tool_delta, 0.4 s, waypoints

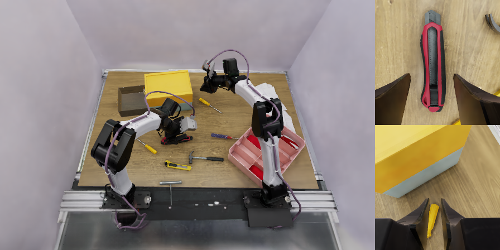R 84 850 709, -82 46 34, 38 0 92, 16. L -45 918 450, 50 86 8, 12 2 -99, 59. Camera 961, 1 87 49, 100 -1 0

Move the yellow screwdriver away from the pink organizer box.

R449484477473454525501 L483501523499498499499
